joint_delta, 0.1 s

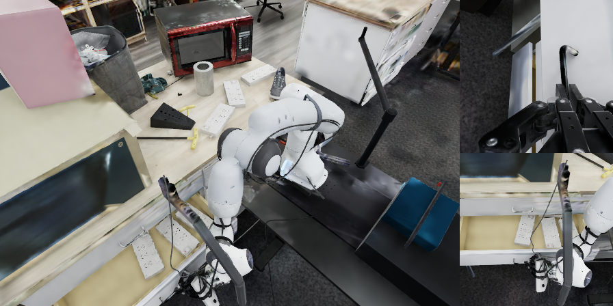R joints 84 74 13 -89 -135 130 -76, 697 -19 -260, 70 -46 -54, -1 -77 64, 9. Camera 760 334 921, -47 -46 -76, -70 71 0

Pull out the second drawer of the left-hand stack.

R500500500500500500500521
